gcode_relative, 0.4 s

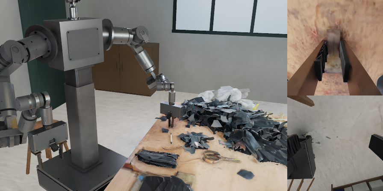R 475 -543 210, -1 -3 -100, -1 -100 3, 96. L 470 430 15, 0 0 -100, -100 -8 0, 17. Base. Camera 1468 -1100 910, -60 73 -34, 77 63 0

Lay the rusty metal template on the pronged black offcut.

T2 G91 G1 X-0.2 Y-0.2 Z6.4 A0.0 B0.1 C-0.2 S10.0
